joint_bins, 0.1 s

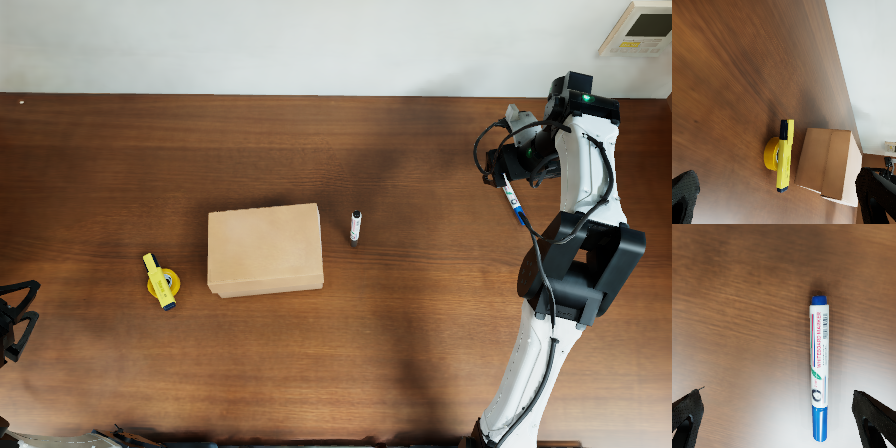R joints -15 141 132 -72 -10 -28, 507 -363 82, 20 12 -97, 22 -97 -7, 84. L joints 68 97 56 -53 60 20, 235 446 124, 79 -36 -49, 34 -41 85, 85. Camera 44 -31 835, 43 0 -90, 1 -100 1

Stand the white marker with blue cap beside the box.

127 128 127 129 128 125 228 128 128 128 128 128 128 230
